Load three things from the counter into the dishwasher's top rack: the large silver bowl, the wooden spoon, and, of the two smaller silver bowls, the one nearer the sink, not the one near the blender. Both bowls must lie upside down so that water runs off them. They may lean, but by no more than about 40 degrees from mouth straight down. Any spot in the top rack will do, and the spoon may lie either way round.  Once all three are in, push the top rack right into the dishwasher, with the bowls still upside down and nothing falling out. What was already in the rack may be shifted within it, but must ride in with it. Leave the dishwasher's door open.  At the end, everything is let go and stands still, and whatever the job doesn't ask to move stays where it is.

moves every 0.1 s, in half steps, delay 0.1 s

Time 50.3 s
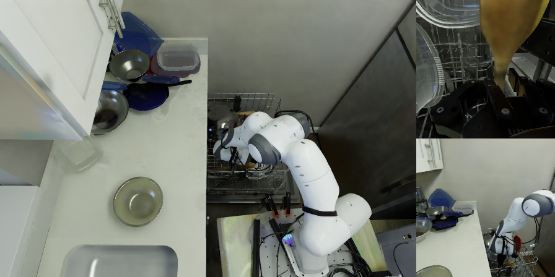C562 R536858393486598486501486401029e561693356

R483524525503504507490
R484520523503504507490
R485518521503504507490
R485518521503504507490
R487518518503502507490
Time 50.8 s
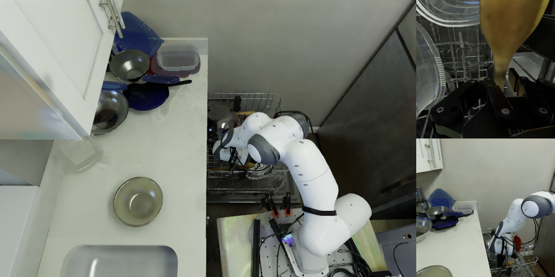C562 R535859394485598486500486401029e561694356

R493516512
R496510507
R499504502
hold
hold
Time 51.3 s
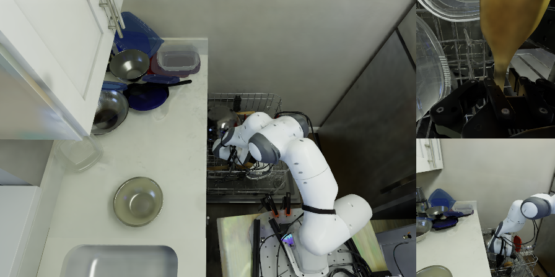C562 R534862396482598488500487401029e562697358

hold
hold
R501498498500500500514
R501498498500500500511
R501498498500500500511
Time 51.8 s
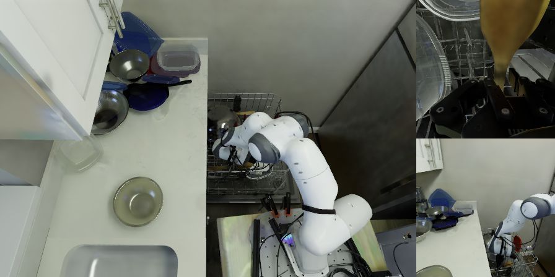C562 R534862396482598488500487401036e562697358

R501498498498500499505
hold
hold
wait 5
R501488498
R503480499
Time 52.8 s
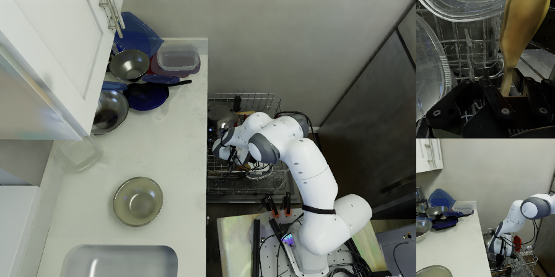C562 R534862396483598488500487401040e562696358

R507452504
R510424506
R517388506499504502500
R523362500497506501500
R532336498496518502500
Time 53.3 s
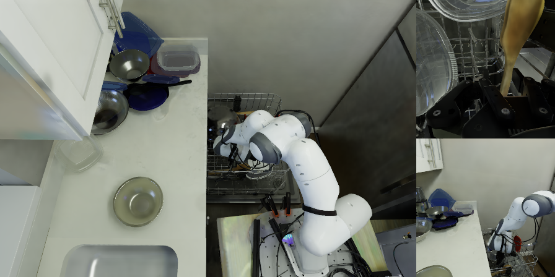C562 R535853399482598488499488401040e564689355

R535322489495530504500
R540310473492548509493
R543304461488562512493
R541300452486572515491
R540296450485576517500
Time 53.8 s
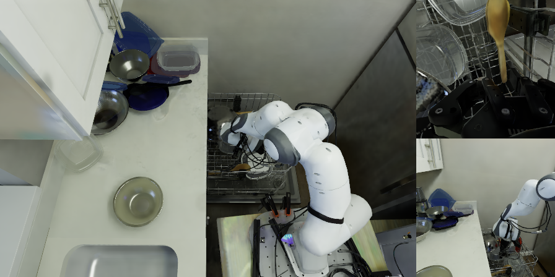C562 R540823401475596491470483406032e573666344

R525298447483578520495
R512300446482580522500
R490304444479580527500
R475308442476578528500
R454314441473576533500
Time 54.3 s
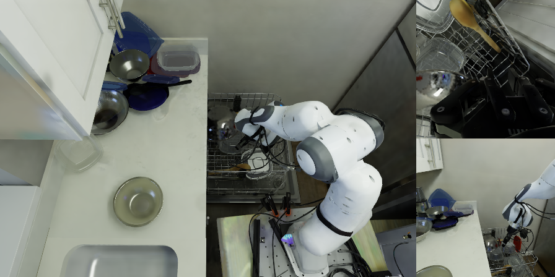C562 R540790396459591496432467434027e587646323

R442318441472576534500
R434328439467576534500
R431336437464576532500
R428352430456574529500
R427364427450574528500
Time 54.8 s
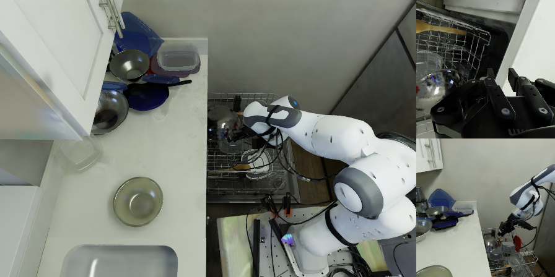C562 R526759388441581502420442482027e600638301

R429384421440572524500
R430398419431570524500
R429414417424568521500
R427424416418568522500
R427436416414566518500
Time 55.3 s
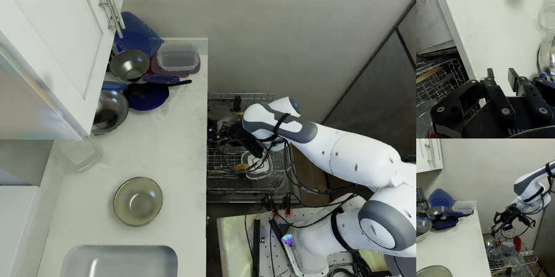C562 R510740374429570497435437543027e607637288

R427446416412564517500
R428460418411560511500
R428472423410556506500
R430490427407550499500
R427502432405546494500
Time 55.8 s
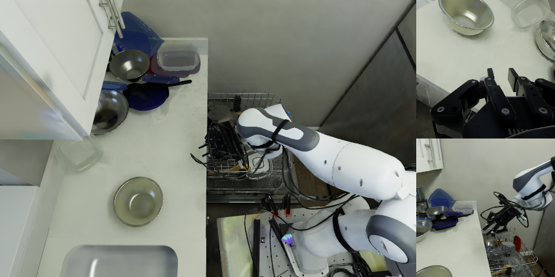C562 R495733358421560487464473589027e607637285

R422516440405542491500
R416528446401540489500
R411536450400538488500
R409540453400538488500
R414536461407534487500
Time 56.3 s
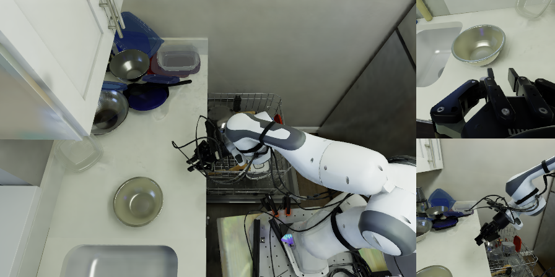C562 R482736344420552471488533594027e602637290

R419534464416530488500
R435524476435522491500
R450518486453518492500
R466508498473512495500
R477502503485508498500
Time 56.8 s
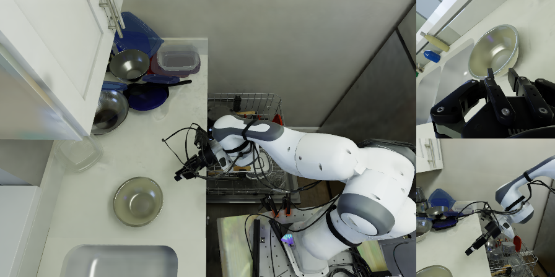C562 R473741338418544463502567574027e594638298

R485496505491504499500
R488496504494504501500
R490498505
R490498505
R492500505
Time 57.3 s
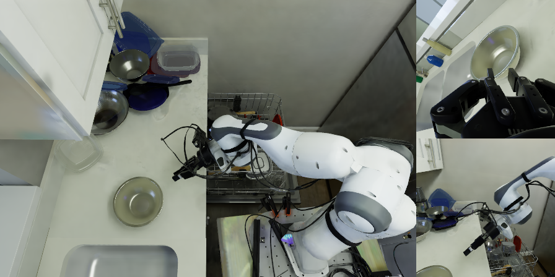C562 R471741338417542463503569572027e593638300

R495502504
R497502505
R500502504
R501500503
R501500503
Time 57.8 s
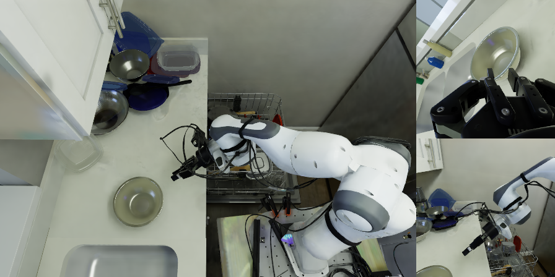C562 R470741339417542463504570571027e592639300

hold
hold
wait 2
R499506497494500499500
R497510498488502500500
R488526493469504500500
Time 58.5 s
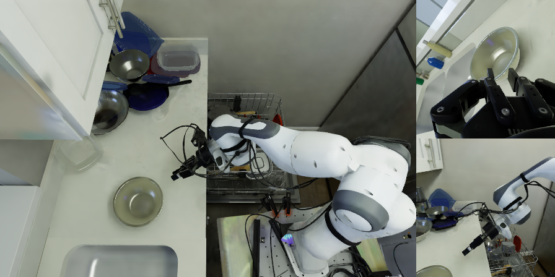C562 R470741339417542463504571570027e591639302

R482538491455506501500
R473556490438508502500
R466568493428508503500
R463576496423510502500
R460580496422510501500
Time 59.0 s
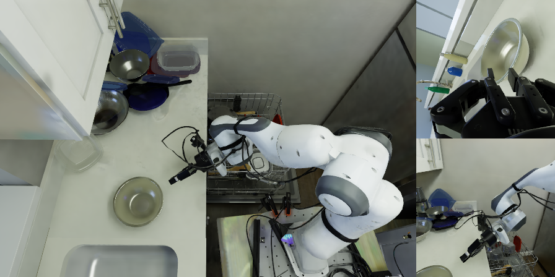C562 R467749335414526455506591540027e583643312

R458570495431508502500
R456560494441508501500
R454542491460504501500
R453524485476502501500
R455510482487500502500
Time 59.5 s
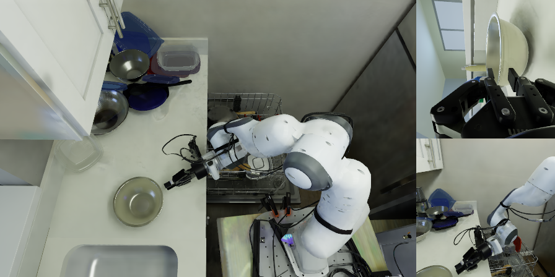C562 R460760333412508454507600505027e572652326

R460502480
R471500482
R479504485
R487508490
R493510493
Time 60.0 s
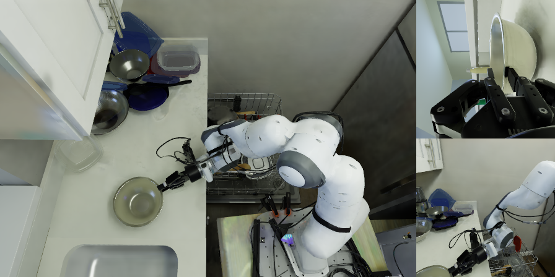C562 R454759331412505454505600502027e569655328

R496510495503500495473
R497510493503500495473
R497510493503498495476
R499510494502498497486
R499506497502500497495
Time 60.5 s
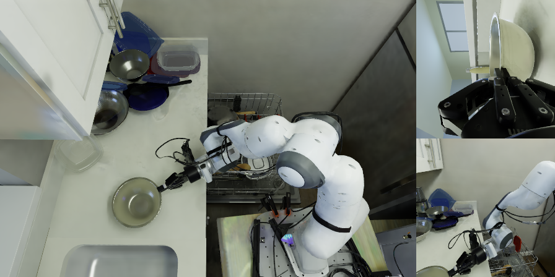C562 R454759330412506453505600502004e568655328

R502506501
R503506502
R503506502
R503504502
hold
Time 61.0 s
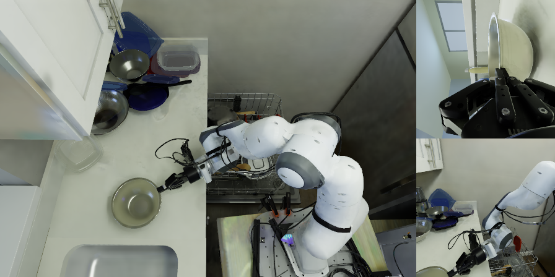C562 R454760330412507453506600503002e568655327

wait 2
R503492499
R503486499
R506468501
R510448504
R519420507506500499498
R531396507512498500498
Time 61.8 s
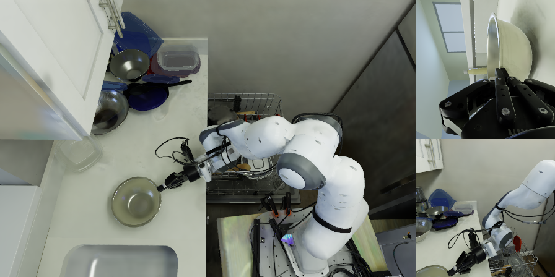C562 R453759332411509454508600503002e570653326

R549374509521496496498
R566364510529496494498
R574366510534496495498
R579374509535496493498
R570402501526496495498
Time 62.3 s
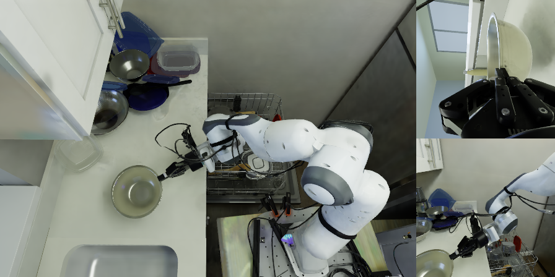C562 R459738338412519457511597520002e582644312

R559430496519496495498
R544462489511496497498
R532484487506496499498
R524496487
R519498488
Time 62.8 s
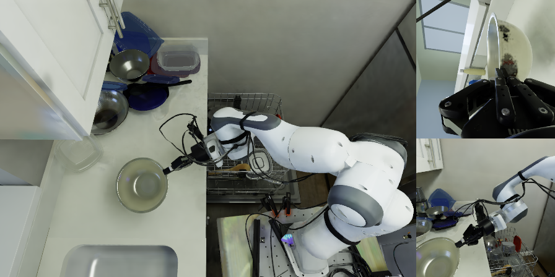C562 R464730338412525460514595528002e591639302

R516496489
R515494491
R512492491
R511490490
R506490490
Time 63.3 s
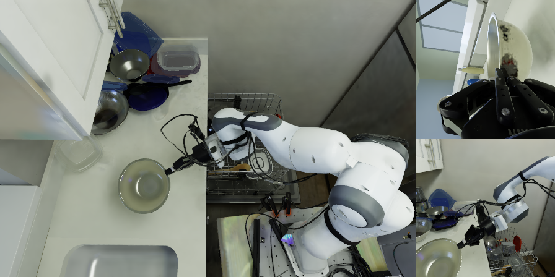C562 R465730338412526459514595529002e591639302

R502492492
R500496496
hold
hold
hold
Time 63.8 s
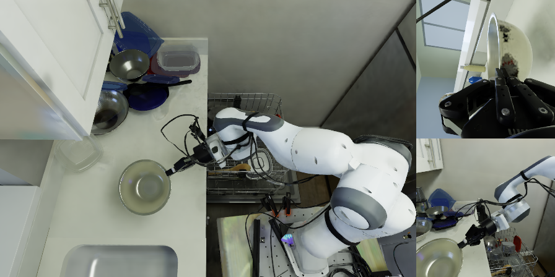C562 R466729337413524458513595529002e592639301

hold
R503500507507498500498
R507496511514498497498
R521488527535496496498
R533480542555496494498
R548472560577494493498
R560466567591492493498
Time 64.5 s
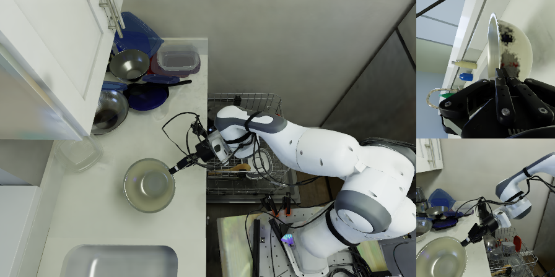C562 R470729340415533459514589544002e595638298

R577468573597486494498
R592476573598480497498
R611494575594472499498
R625506579592466500498
R641520584587458504498
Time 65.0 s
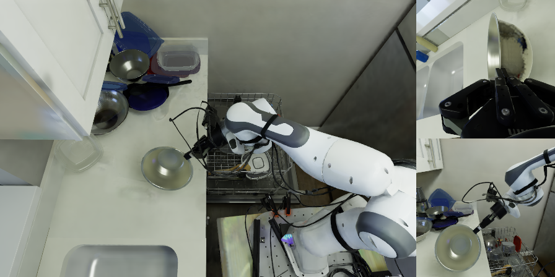C562 R485725353421556474507550586002e604637286

R651526586584450505498
R658528583580444504498
R659528581577442505498
R653530580576440507498
R647532578576440507498
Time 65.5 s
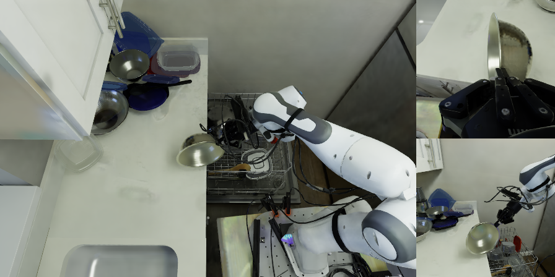C562 R519731372429568483473496596002e609638283

R633548577575440511498
R622564577574440513498
R603592577571440518498
R590616579567440520498
R570640581565444524498
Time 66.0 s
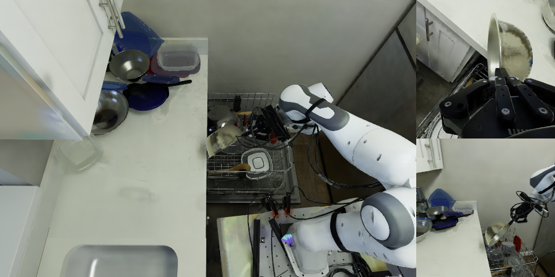C562 R541740383428569489447457573002e610638287

R541612567547460519498
R534622575546460521498
R530630584551456524498
R536648595558452531498
R529668598557454530498
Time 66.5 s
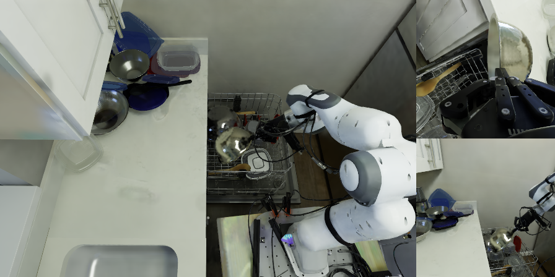C562 R552763391421561489439428533002e603641313

R518682598552456527498
R487684590546462521498
R461680582539468517498
R427672573531474514498
R406664562526480511498
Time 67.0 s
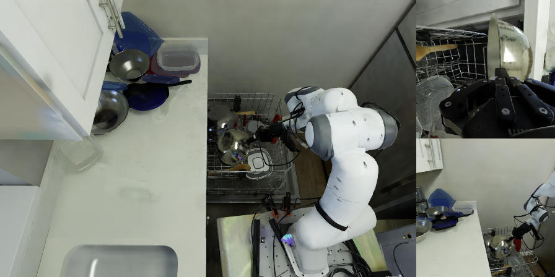C562 R552791402416553486446416500002e595657343

R400658556521486511498
R406658550519490507498
R424660543517494503498
R439664538514496499498
R457660532511498497498
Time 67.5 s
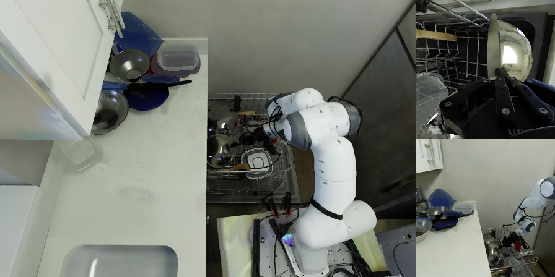C562 R536812407414548484452412491002e588675359

R470654526509498496498
R479638522509500496498
R487626520509500496498
R494608513508500495498
R496592514508500495498
